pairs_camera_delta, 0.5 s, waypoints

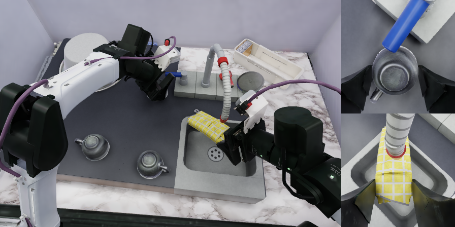R 153 63 571, -53 -29 80, 78 -53 33, 58. L -47 -88 743, 54 12 84, 55 70 -45, 73. Camera 695, 0 -52 -85

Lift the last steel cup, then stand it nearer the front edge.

R: position x=+0 y=+0 z=+0 grip=-41 | L: position x=-57 y=+16 z=-60 rotation rx=+0.1 ry=+0.1 rz=+0.4 grip=-41
